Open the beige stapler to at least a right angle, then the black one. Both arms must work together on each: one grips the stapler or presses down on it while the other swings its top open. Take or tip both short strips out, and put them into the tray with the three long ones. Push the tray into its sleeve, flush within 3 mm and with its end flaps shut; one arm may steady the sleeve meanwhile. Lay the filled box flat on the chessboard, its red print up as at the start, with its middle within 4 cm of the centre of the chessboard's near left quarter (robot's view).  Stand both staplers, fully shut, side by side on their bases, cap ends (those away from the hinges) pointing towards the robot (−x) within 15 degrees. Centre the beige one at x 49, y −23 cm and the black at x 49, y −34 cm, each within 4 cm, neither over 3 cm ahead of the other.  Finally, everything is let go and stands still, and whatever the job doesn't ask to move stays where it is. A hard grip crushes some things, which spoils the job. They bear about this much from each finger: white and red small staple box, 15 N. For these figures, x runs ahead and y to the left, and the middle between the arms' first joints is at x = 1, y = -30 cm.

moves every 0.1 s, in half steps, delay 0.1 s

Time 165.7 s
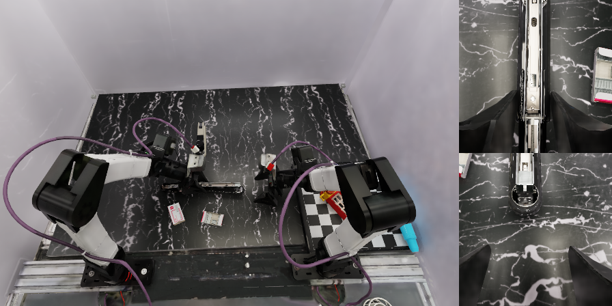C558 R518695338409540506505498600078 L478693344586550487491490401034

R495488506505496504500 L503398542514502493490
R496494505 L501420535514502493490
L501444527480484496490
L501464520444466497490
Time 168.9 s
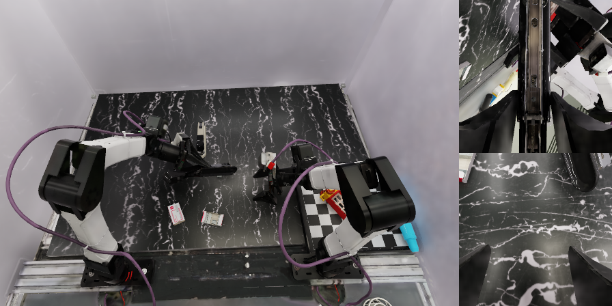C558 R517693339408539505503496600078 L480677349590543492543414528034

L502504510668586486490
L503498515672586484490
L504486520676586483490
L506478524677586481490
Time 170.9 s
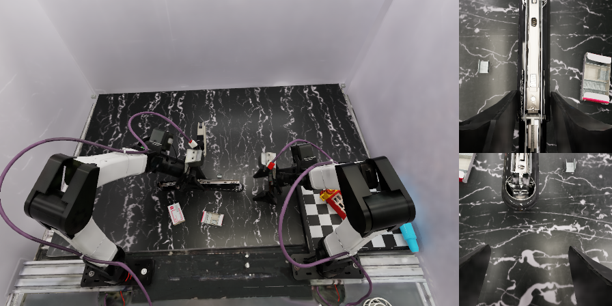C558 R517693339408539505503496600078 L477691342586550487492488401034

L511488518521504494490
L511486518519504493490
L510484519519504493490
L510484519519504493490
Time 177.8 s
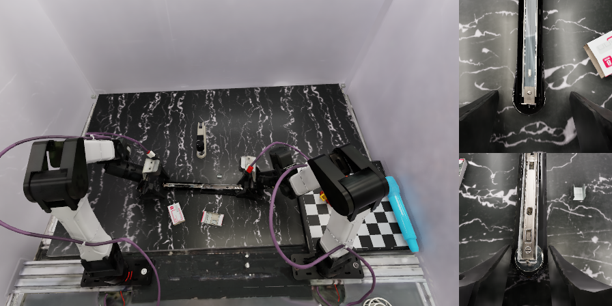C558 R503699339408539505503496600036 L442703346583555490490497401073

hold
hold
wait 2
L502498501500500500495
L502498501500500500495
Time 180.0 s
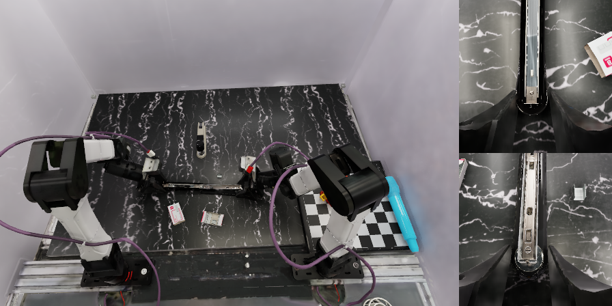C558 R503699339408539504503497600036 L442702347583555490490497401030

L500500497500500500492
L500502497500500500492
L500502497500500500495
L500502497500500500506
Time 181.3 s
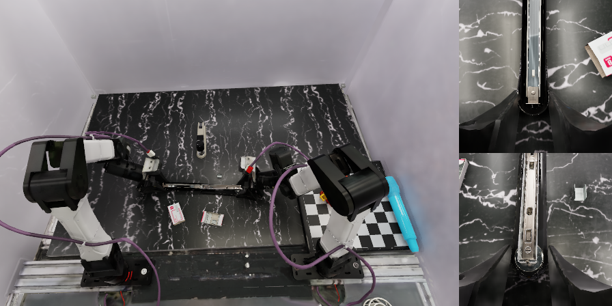C558 R503699339408539504503496600036 L442702347583555491490497400030

L500478497
L503460497500500497500
L504446498
L510428498498500493500
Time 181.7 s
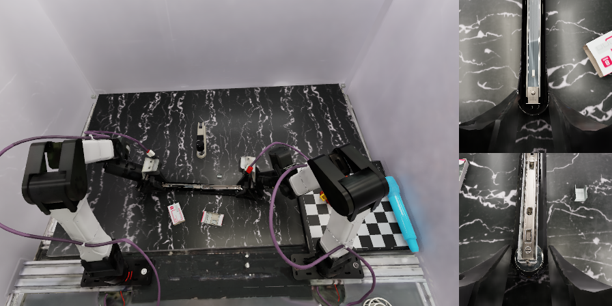C558 R502699339408539504503496600036 L442700346582556491490498400030

L516414500497500492500
L527404502496500489500
L537398503496500486500
L550398501496498486500
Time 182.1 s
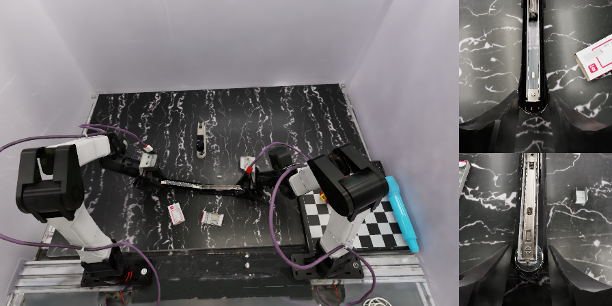C558 R502699339408538504502496600036 L443691346582556490489499401030

L560398501494498482500
L571400500493496481500
L579404500493496478500
L588410499491496477500
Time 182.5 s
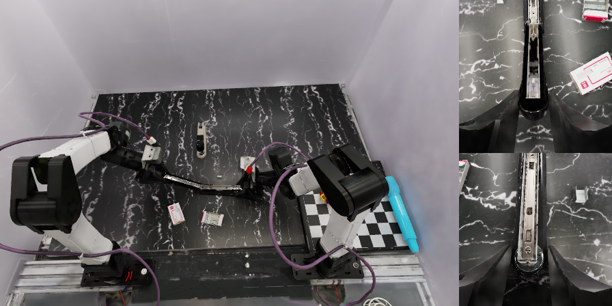C558 R502699339408539504503497600036 L449681346582557490489500401030

L595416500492496475500
L602426501492498475500
L605436501492498475500
L607450502491498477500
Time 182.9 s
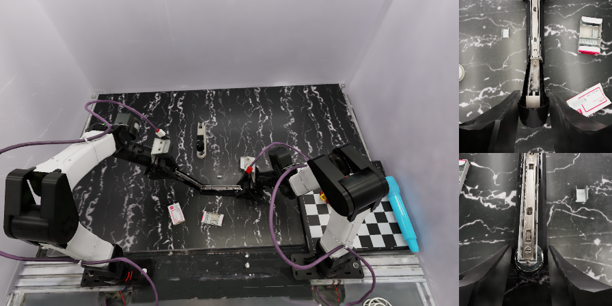C558 R502699339408539504503496600036 L461672345584553491489500401030

L603462499490498478500
L603476499491498479500
L601486500493498481500
L599498501493498483500
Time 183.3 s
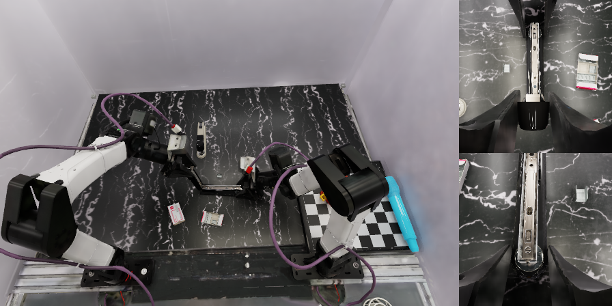C558 R502699339408539504503496600036 L474669344588547490489500401030

L597508501493498486500
L594520502492498488500
L592530503492498488500
L587542503492498488500
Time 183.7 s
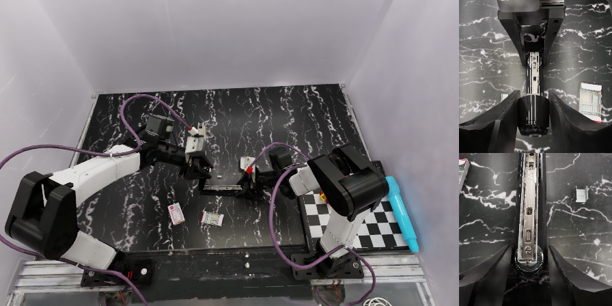C558 R502699339408539504502496600036 L487671343590543490489500401030

L581550504494496489500
L574560503495496490500
L568568503494496492500
L557570504494496492500
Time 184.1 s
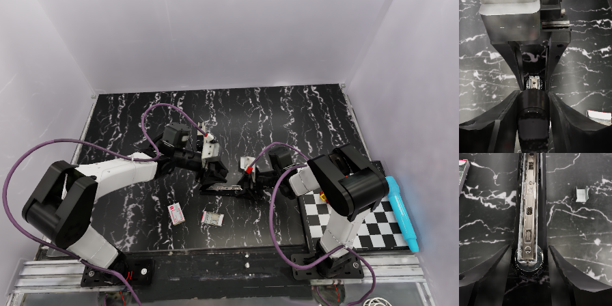C558 R502699339408539504503497600036 L498679342592538489488500401030

L547570506494496495500
L534564506494496495500
L526558507495496496500
L518542507497496497500
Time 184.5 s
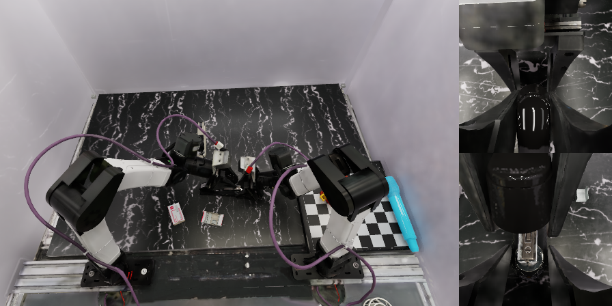C558 R502699339408539504503497600036 L504687342593536488488499401030

L510528506
L505520507497496500533
L503516508497496500533
L505514510497496500526
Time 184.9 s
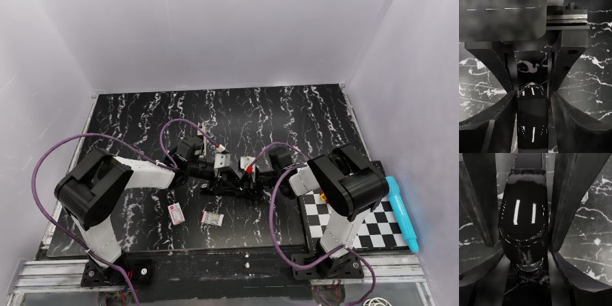C558 R502699339408539504503497600036 L504690341593535488488498401060

L506510511
L506506511
L508498512505496497500
L506492511505498497500
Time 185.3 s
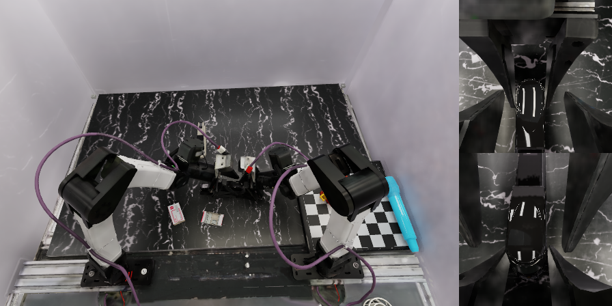C558 R502699339408539504503497600036 L504692342593536489490495401062

L491472508
L475456505
L452438504
L435418505
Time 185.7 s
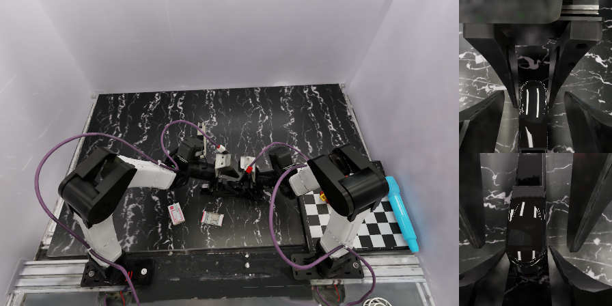C558 R502699339408539504503497600036 L503690343593536490492495400062

L421414500505504497500
L416428491503508497500
L425448483498510499500
R500490500 L426456479496512499500
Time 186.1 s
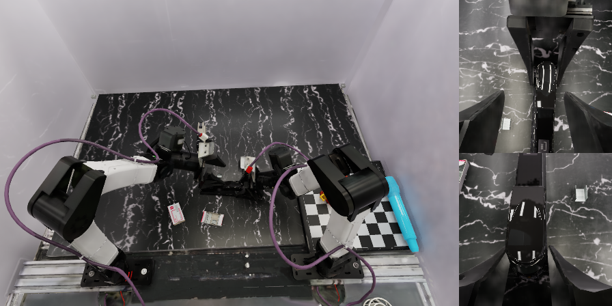C558 R502699339408539504503497600036 L490679347593535496496499400062

R500482500 L433458477496514499500
R500474500 L439452479500514497500
R498472499 L452448482501512496500
R496464499 L471458478502512494500
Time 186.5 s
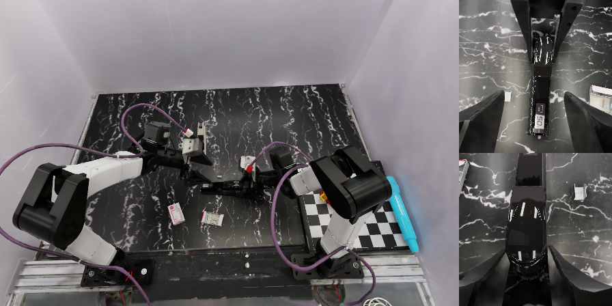C558 R503698339409540505504497600036 L480676347593537495496497400062

R494460500 L487466475501512493500
R493458502 L497472476501512493500
R492464503 L499470483501510493500
R491466508 L499470486501508493500
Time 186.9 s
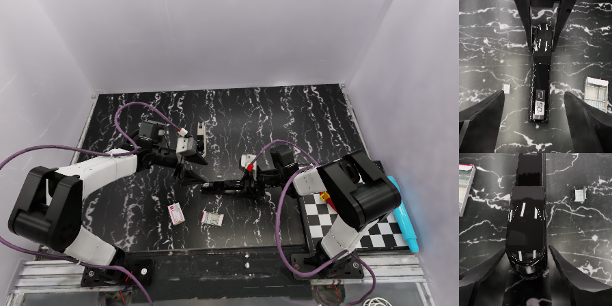C558 R503694338409541505504498600036 L479676345592538493494496400062

R491466508 L499468489504508493500
R491462508 L501470493504506493500
R489456509505496504490 L501478496502506494500
R489456509506496505490 L500490497
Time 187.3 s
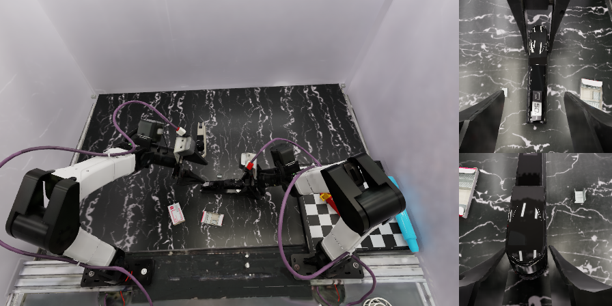C558 R503692338409541505505499600036 L479672344593535490490498400062

R489464509505496504490
R491472508505496504490 L498506499
R491478508505496504490 L500508500
R491478508505496504490 L500506500
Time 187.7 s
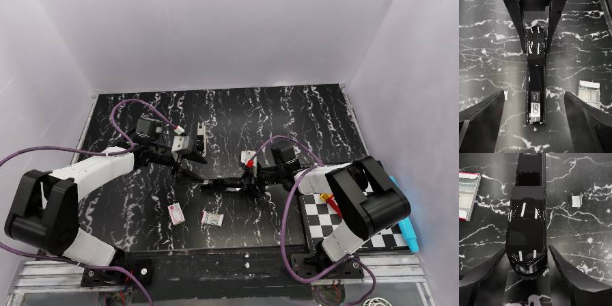C558 R503691338409542505505499600036 L479671344593534489489497401062

R489476509506496505490 L502506501
R489476509506496505490 L502506501
R489476509506496505490 L502506501
R490482505505496504490 L502506501
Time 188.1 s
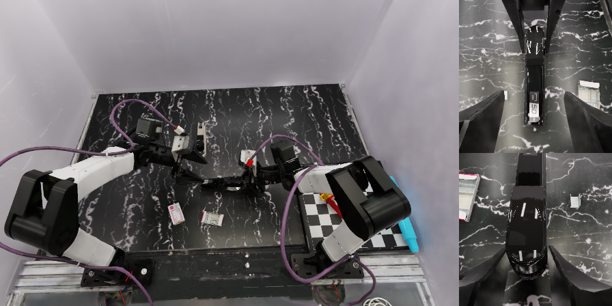C558 R503689339409541505505498600036 L479671344593534489489497401062

R493490499502496504490 L502506501
R497498495 L502506501
R497500492 L502506501
R498500493 L502504501
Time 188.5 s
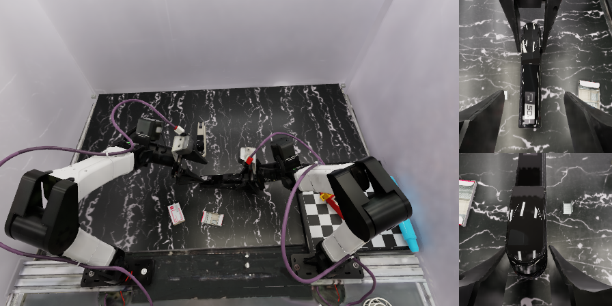C558 R502688340409540506504496600036 L479672344593534489489497401062

R498500493 L500504500
R500502494
R498502496
hold
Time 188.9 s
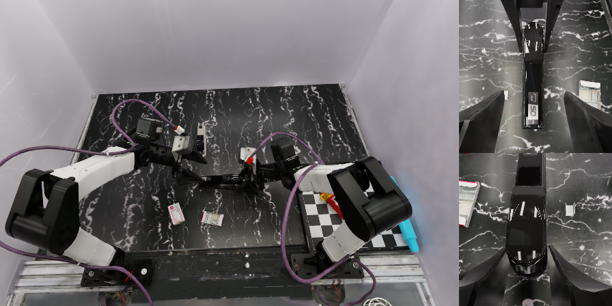C558 R502688340408539504503497600036 L479672344593534489489497401062

hold
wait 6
R507502514500514500490 L478498495500488506500
R512502526500528500490 L458494490501478511500
R518502531498542499490 L442488487501464517500
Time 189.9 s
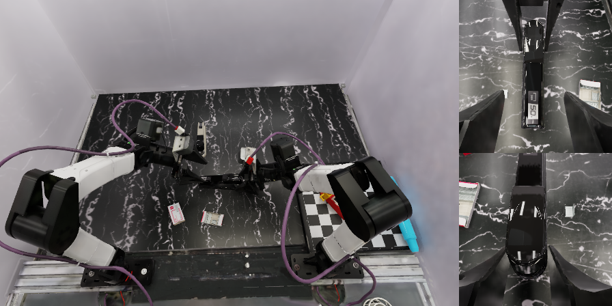C558 R502687340408538506505496600036 L478673343593536491492495400062

R524500534500554497490 L436472492503454521500
R524492539503562497490 L436474498499448523500
R523484544506566500490 L436486498495446525500
R518484550506568500490 L437498496488444526500
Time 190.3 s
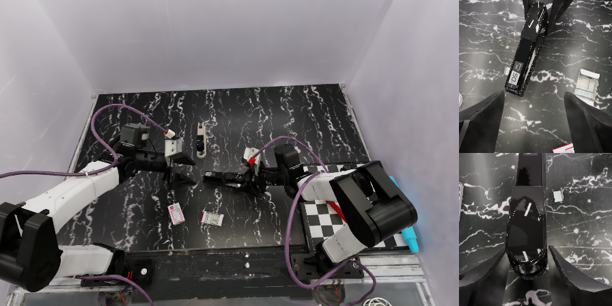C558 R504689342412541524526498597036 L470668341589544511513500401062

R520486554506570500490 L436504495485442527500
R519486561506572500490 L436502495483440525500
R520482565507574501490 L438502492483442525500
R517480572509576502490 L440504490481442526500
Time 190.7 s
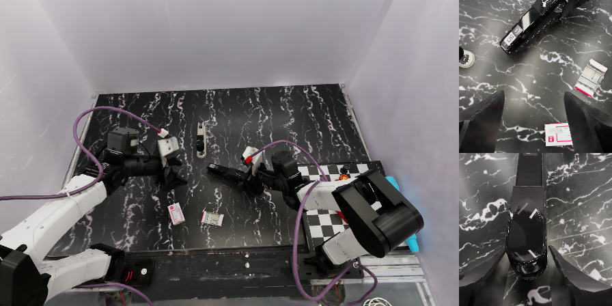C558 R504690346422544544548498587036 L463666340578554531537499407062

R516478577510576503490 L437506491481442526500
R513478583510578503490 L436502492480440523500
R510478590510578503490 L433492495483440523500
R503470600513580503490 L432484497485440521500
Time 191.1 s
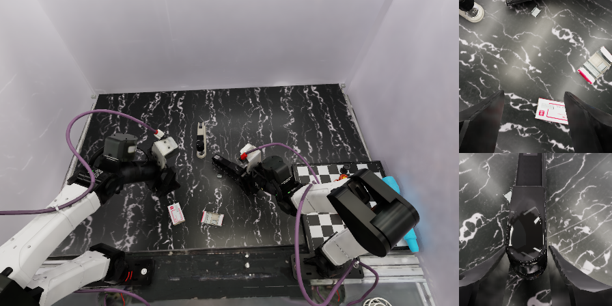C558 R503692351437547562569497572036 L456669337561567541560495420062

R498460609516580506490 L430478498486442519500
R496462612516582506490 L427482495488448516500
R500470611513582503490 L426490491491454513500
R500478611511582502490 L444488494495466509500
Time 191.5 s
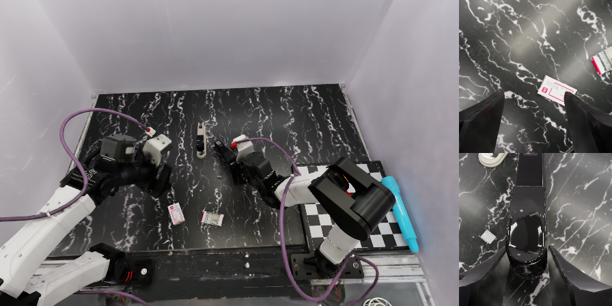C558 R497690365456544578586495551036 L448668335545576547576495436062

R501484609510582501490 L462484501500478506500
R504488609510576501490 L479484506503488503500
R510492599508568499490 L488482508504492501500
R519494579508558497490 L491480511506494500500
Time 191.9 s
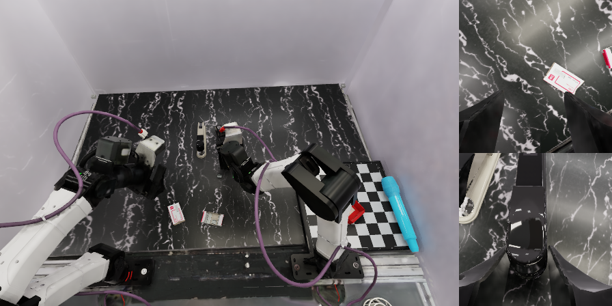C558 R492691380477543587596495527036 L444669334539578548581495442062

R528506550508544497490 L491480511507494501500
R535514530508534497490 L494480510507496501500
R537514519508528497490 L496482507506498500500
R531510516510526498490 L499488504
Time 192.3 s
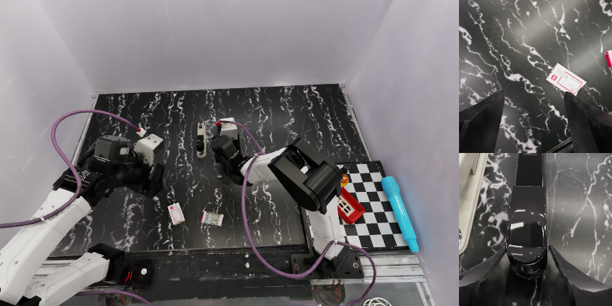C558 R491695385485545588598494519036 L443667335538577551583497444062

R528504516513524498490 L499494502
R527502518514524499490
R528502519514524499490
R530502518513522498490
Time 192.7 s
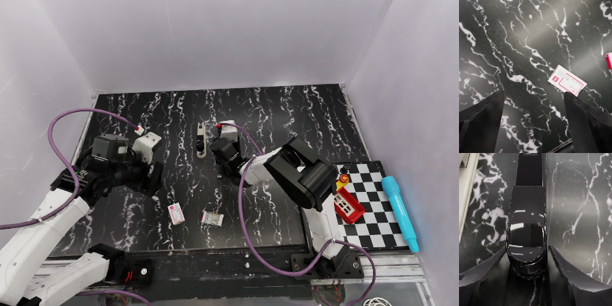C558 R491697385486544589598495518036 L443666335538577551583497444062

R531506513510522498490
R531510510508522497490
R532512509508520497490
R533510507507520495490
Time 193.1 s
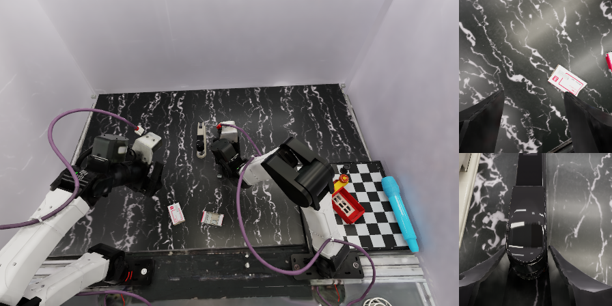C558 R491698386486543589598496517036 L443666335537577551583497444062

R534510506505520494490
R534508503505520494490
R534508503505520494490
R536508504507520492490
R536508504507520492490
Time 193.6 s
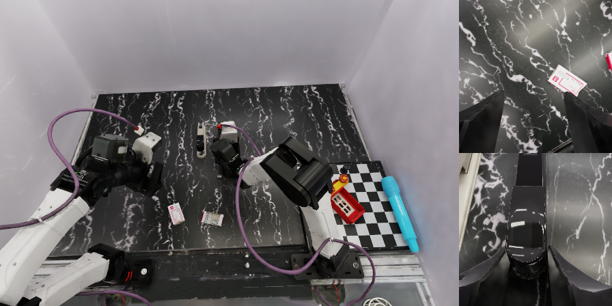C558 R491698386486542590599497517036 L443666335537577552583497444062

R536508504504520493490
R531504503504518493490
R527502502502514494490
R520502501502510494490
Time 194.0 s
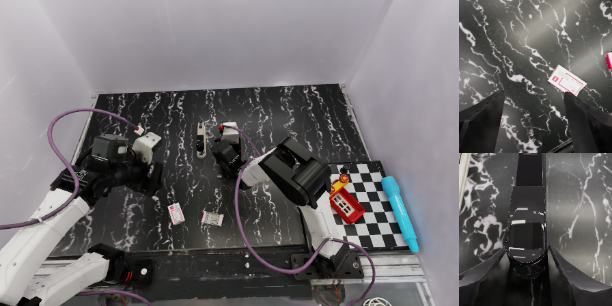C558 R493699387492540591599495511036 L443666335538577551583497444062

R513500500501506496490
R506500500
hold
hold
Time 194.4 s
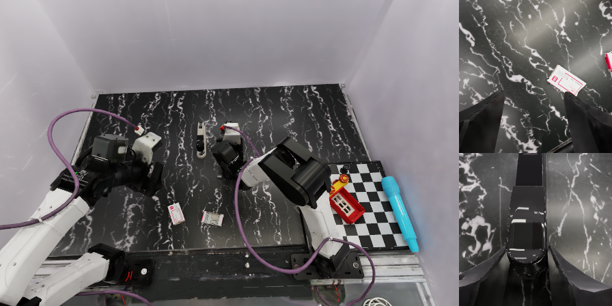C558 R495699387496540592600493507036 L443666335538577551583497444062

hold
hold
R497500500498498499525
R497500500498498499525
R497500500498498499524
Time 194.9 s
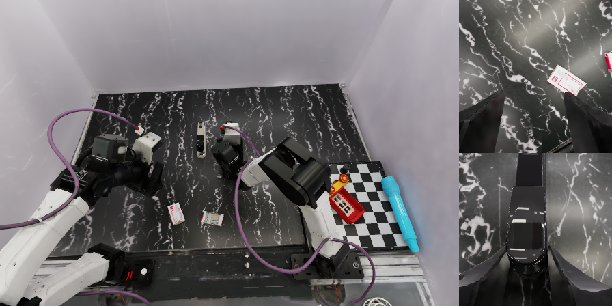C558 R495699387496540592600493507057 L443666335538577551583497444062

hold
hold
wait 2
R498494487 L522506511500508500500
R497488476 L544510519500514500500
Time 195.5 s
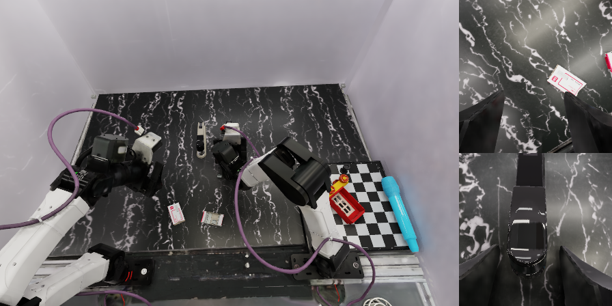C558 R495699387496540592599493507060 L443666335538577551583497444062

R499476452 L566520531500530500500
R500466429 L581524538503540500500
R520450422496496502500 L572526539504542498495
R539440430495494503500 L566520533508542497495
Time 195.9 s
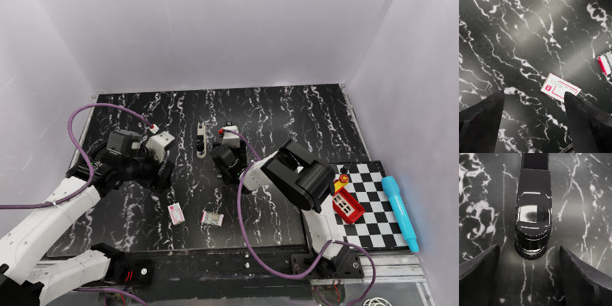C558 R494696379493541591599491511060 L451672339543580541574495433061

R557440440492492503500 L560506528511540494494
R560446443486486501500 L560504528511542494492
R560454443480478499500 L560512525507542495495
R557464443475474495500 L557516523505542497495
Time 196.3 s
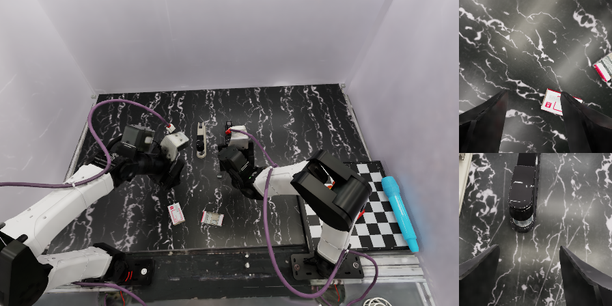C558 R502684371488542590599495516060 L458674343551579535561496421051

R558468439471468491500 L558520518505542497493
R557474433468464488500 L559520517507544495495
R552488434468464485500 L555516516505542494500
R551494428466462484505 L558520516504542495494
